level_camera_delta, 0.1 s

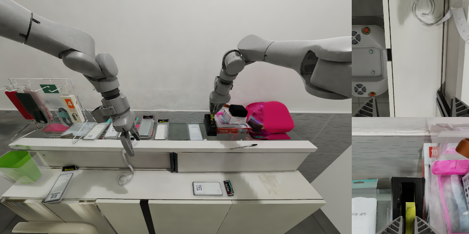R 232 404 673, 1 93 36, 100 0 -1, 10. L -178 418 403, 16 99 0, 1 0 100, 84. Base. Camera 541, 0 55 84, 100 -1 0

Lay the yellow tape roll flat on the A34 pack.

R498499500500498501494 L500500500500500500502 B500500500
